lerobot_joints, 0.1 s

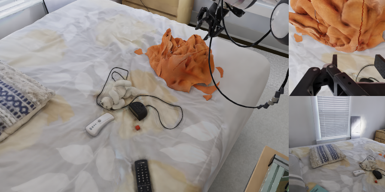R joints -44 38 -4 -79 27 126 -131, 579 -521 273, 37 8 -92, -88 36 -32, 66. Camera 217 391 847, 42 -55 -73, -80 -61 0
{"j1.pos": -43.9, "j2.pos": 38.4, "j3.pos": -4.0, "j4.pos": -79.3, "j5.pos": 26.6, "j6.pos": 126.4, "j7.pos": -131.4, "grip.pos": 74}

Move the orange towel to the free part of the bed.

{"j1.pos": -43.4, "j2.pos": 36.6, "j3.pos": -4.6, "j4.pos": -82.2, "j5.pos": 25.6, "j6.pos": 126.5, "j7.pos": -131.0, "grip.pos": 74}
